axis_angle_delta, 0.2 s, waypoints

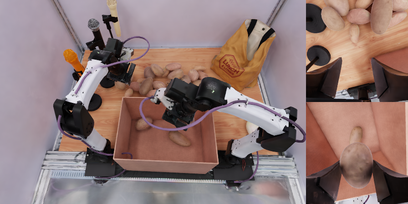R 94 -50 264, 15 35 -92, 93 -36 1, 63. L 328 218 196, 39 -14 -91, -36 -93 -1, 64. Camera -200 15 947, 48 6 -88, 3 -100 -5

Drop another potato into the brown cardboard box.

right position: -3.3 -0.9 -4.9; rotation: -0.16 0.09 -0.98 2.8; gripper: 2.2
left position: 0.7 0.9 -3.4; rotation: -0.34 -0.82 0.45 2.4; gripper: 6.2
